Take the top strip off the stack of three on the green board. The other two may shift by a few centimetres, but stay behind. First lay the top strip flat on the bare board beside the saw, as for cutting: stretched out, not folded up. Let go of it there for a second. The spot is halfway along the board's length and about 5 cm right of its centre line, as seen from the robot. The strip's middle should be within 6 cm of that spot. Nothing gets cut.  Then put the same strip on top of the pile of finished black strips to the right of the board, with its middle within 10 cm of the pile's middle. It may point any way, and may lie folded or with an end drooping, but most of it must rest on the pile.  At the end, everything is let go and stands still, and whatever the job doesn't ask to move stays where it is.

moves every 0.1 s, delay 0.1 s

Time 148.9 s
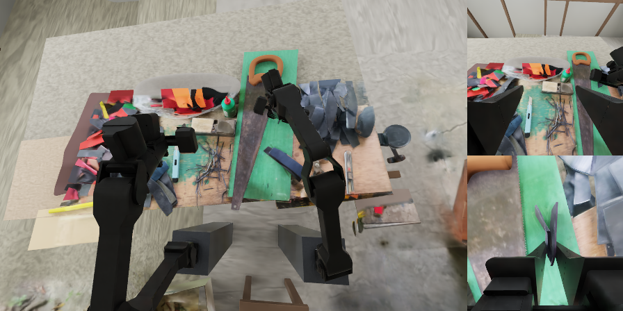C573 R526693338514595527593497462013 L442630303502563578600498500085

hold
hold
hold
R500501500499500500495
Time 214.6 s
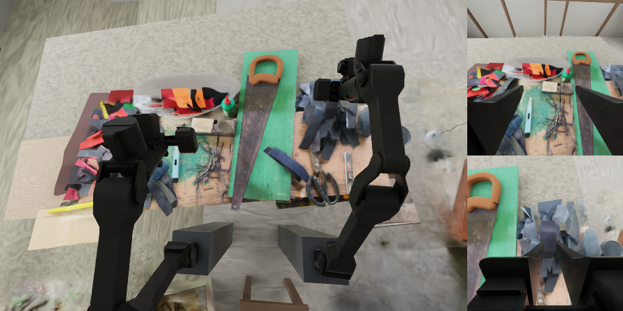C573 R569664340505591540599500488015 L442630303502563578600498500085

R501504501
R500504501
R500503501
R501504501
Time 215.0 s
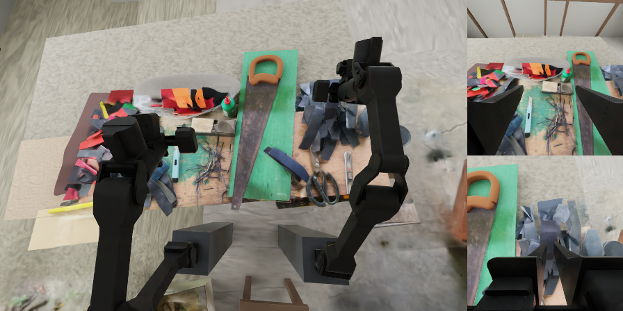C573 R569666341505591540599500488011 L442630303502563578600498500085

R501504501
R500505501
R501504501
R501504502
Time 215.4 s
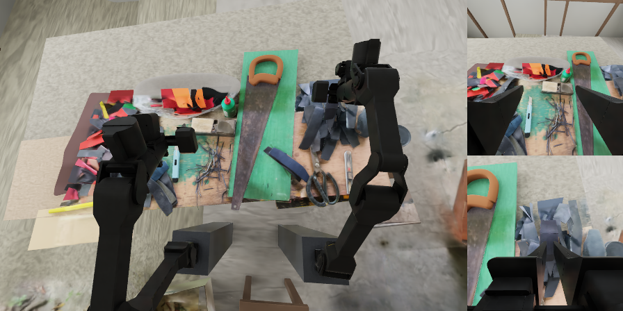C573 R569668341505591540599500488011 L442630303502563578600498500085

R500504501
R501504501
R500504501
R501504502
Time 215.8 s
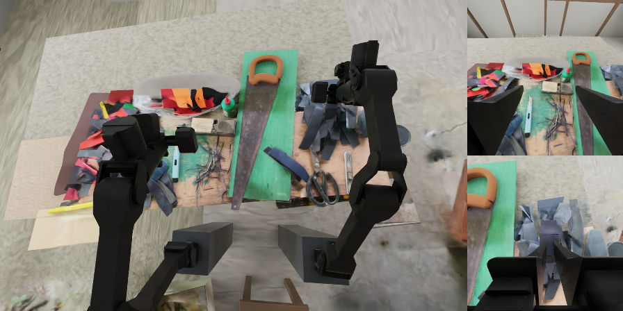C573 R569670341505591540599500488011 L442630303502563578600498500085

R501504501
R501503501
R501505501
R500504502
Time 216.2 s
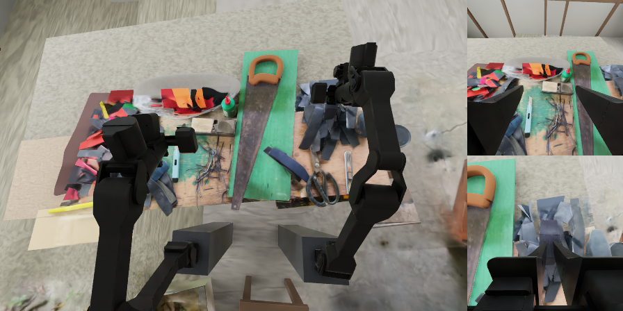C573 R569671342505591540599500488011 L442630303502563578600498500085

R500504501
R500504501
R501504501
R501504502
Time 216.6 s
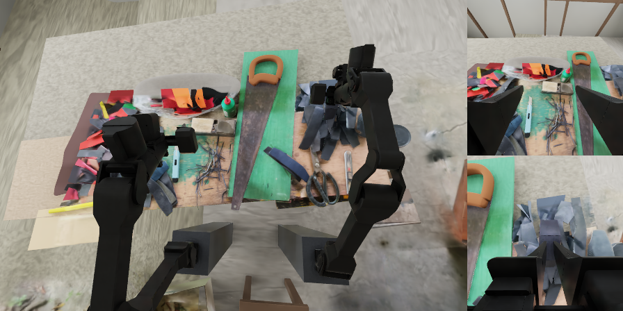C573 R569673342505591540599500488011 L442630303502563578600498500085

R501504502
R501504501
R501503502
R502504502
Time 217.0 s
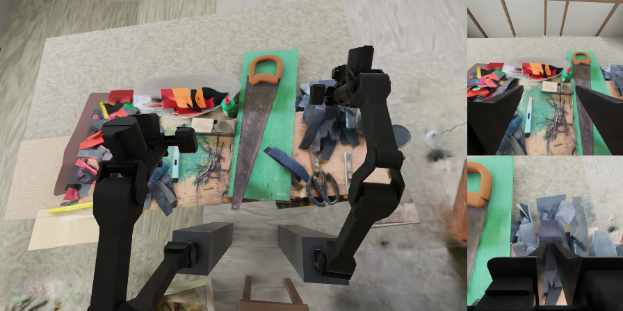C573 R569675343505592540599500488011 L442630303502563578600498500085

R501502503
R501503502
R501503502
R500503503
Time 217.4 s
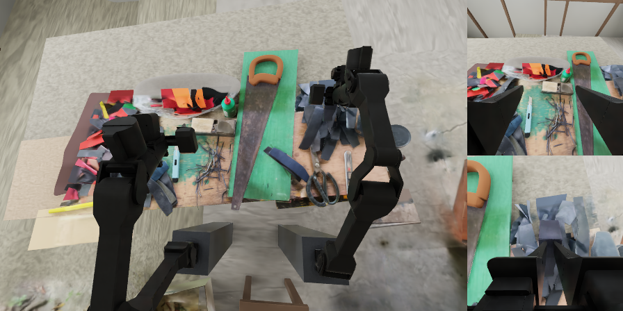C573 R569676344505592540599500488011 L442630303502563578600498500085

R501504502
R500504503
R501504501
R501504501
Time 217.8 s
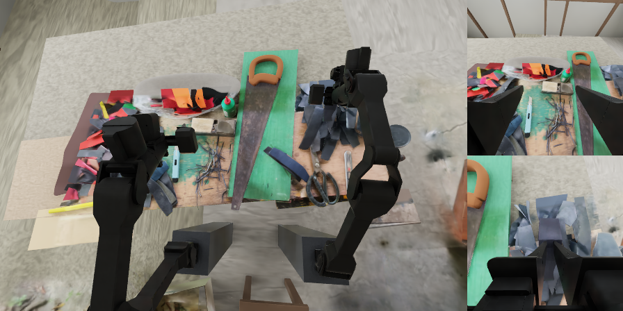C573 R569678345505591540599500488011 L442630303502563578600498500085

R501504500
R500505501
R501504500
R500504500
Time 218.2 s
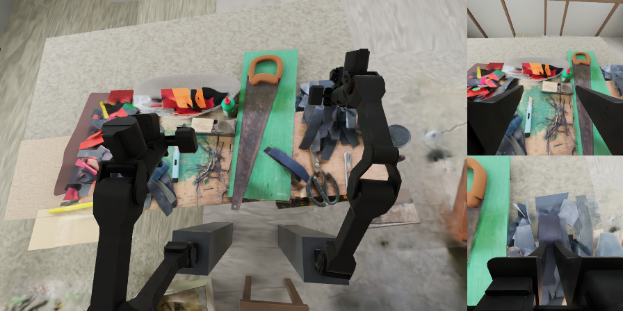C573 R569680345505591540599500488011 L442630303502563578600498500085

R500503500
R501502500
R500505500
R500500500
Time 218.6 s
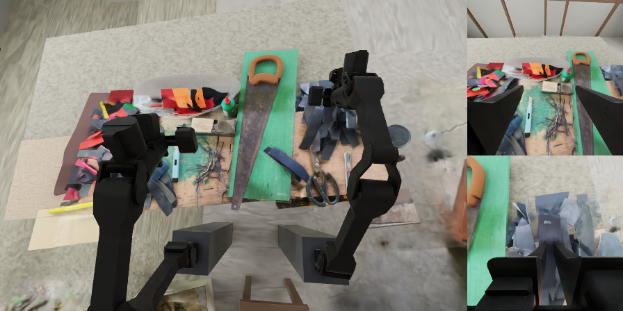C573 R569681345505591540599500488011 L442630303502563578600498500085

R500500500
hold
hold
R501493499
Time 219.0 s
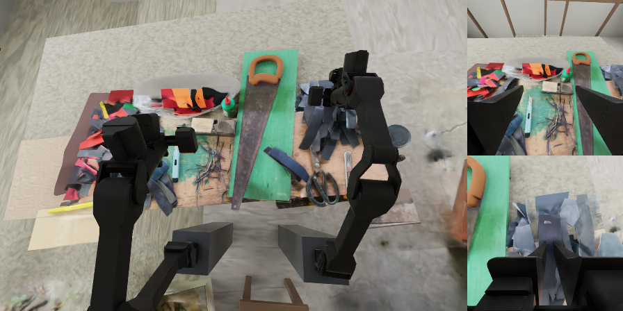C573 R569681345505591540599500488011 L442630303502563578600498500085

R500486498
R500469492500500500520
R498457485500500500520
R497451480501500500532
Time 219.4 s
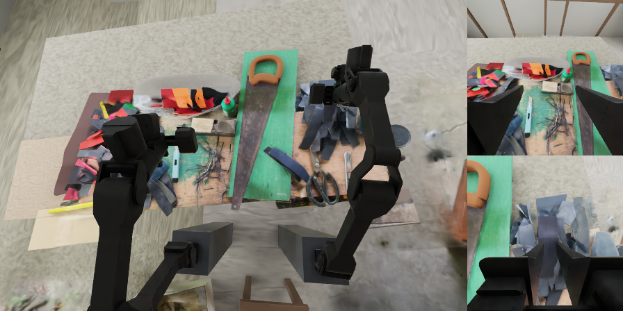C573 R569673343505592539599500488027 L442630303502563578600498500085

R497455477501500500519
R499474485500500500511
R500490495
hold
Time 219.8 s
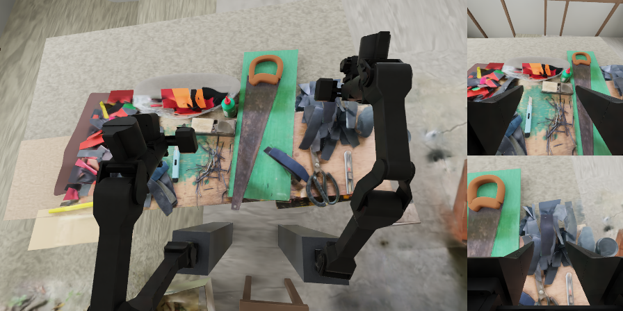C573 R568659337505591540599500489052 L442630303502563578600498500085

hold
hold
hold
hold
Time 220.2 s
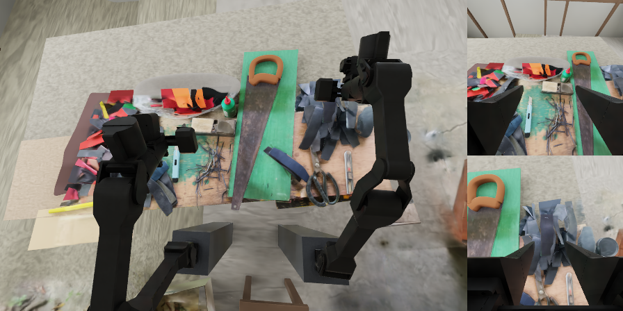C573 R568659337505592540599500489051 L442630303502563578600498500085

hold
hold
hold
hold
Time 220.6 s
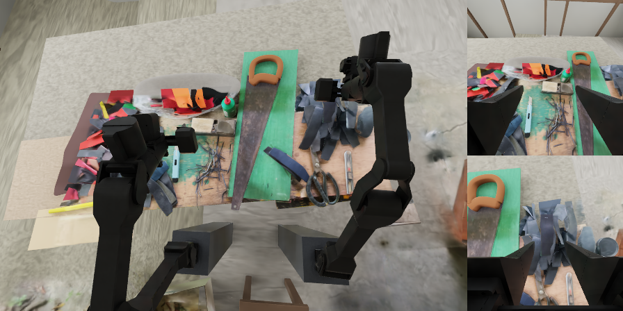C573 R568659337505592540599500489051 L442630303502563578600498500085

hold
hold
hold
hold
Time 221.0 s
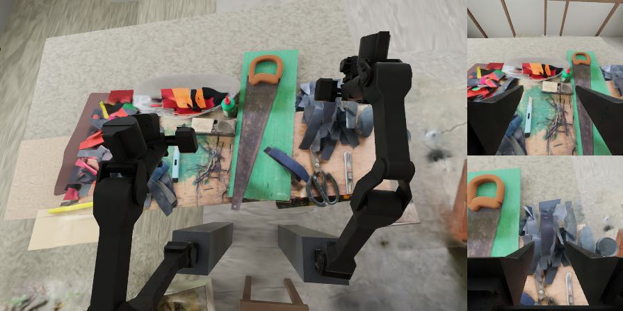C573 R568659337505592540599500489051 L442630303502563578600498500085

done
